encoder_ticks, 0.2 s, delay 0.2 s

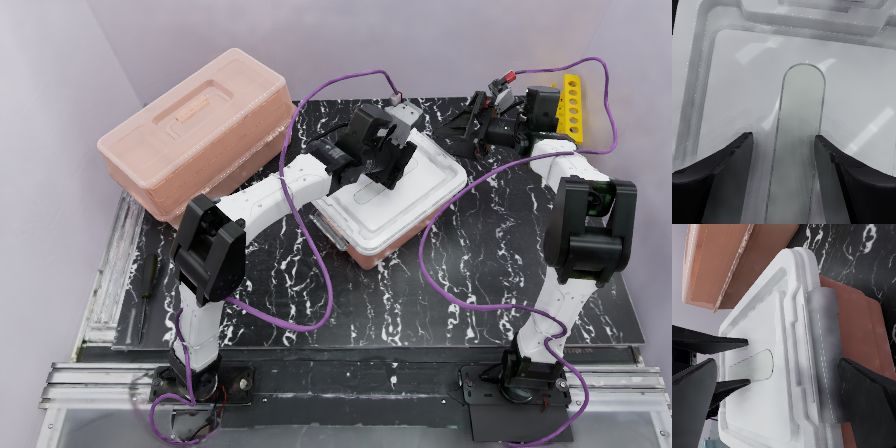R joints -6 112 80 -3 -61 34, 471 -193 189, 48 83 -28, 25 -44 -86, 91. L joints -43 115 100 -21 0 0, 409 -77 176, 58 -55 -60, -68 -73 0, 49. Camera -176 11 941, 50 3 -86, 1 -100 -3
1984,3320,2963,2017,1355,2433,91,1559,3359,3181,1806,2049,2047,49

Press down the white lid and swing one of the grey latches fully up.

2003,3298,3001,1960,1328,2451,90,1559,3364,3159,1777,2049,2046,49
